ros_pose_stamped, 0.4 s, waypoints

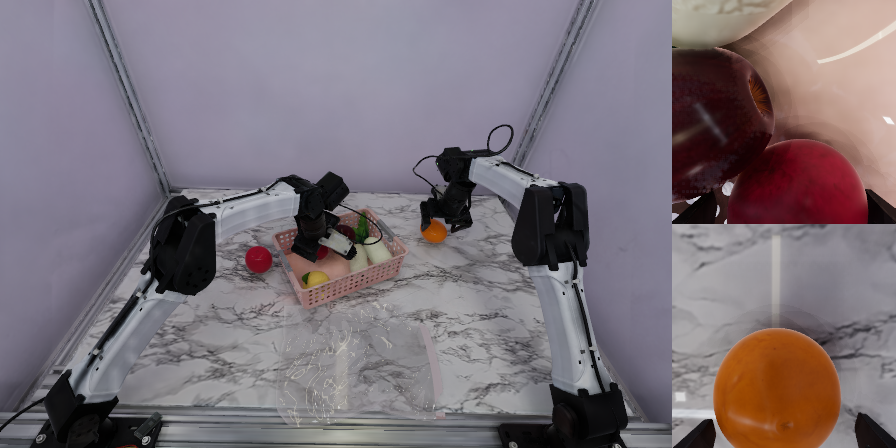R 514 -292 56, 21 7 -98, 1 -100 -7, 83. L 446 42 49, 40 -6 -91, -80 47 -38, 86. Camera -174 3 648, 76 -1 -65, 1 -100 2
right_pose: {position: {x: 0.5143, y: -0.2924, z: 0.0557}, orientation: {x: -0.994, y: -0.003, z: -0.103, w: 0.035}}
right_gripper: {position: 0.0831}
left_pose: {position: {x: 0.4464, y: 0.0420, z: 0.0494}, orientation: {x: -0.499, y: 0.841, z: -0.132, w: 0.162}}
left_gripper: {position: 0.0863}

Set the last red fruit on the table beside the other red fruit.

right_pose: {position: {x: 0.4529, y: -0.2805, z: 0.1188}, orientation: {x: -0.982, y: -0.077, z: -0.166, w: 0.036}}
right_gripper: {position: 0.0838}
left_pose: {position: {x: 0.4497, y: 0.0442, z: 0.0414}, orientation: {x: -0.496, y: 0.844, z: -0.131, w: 0.156}}
left_gripper: {position: 0.0875}
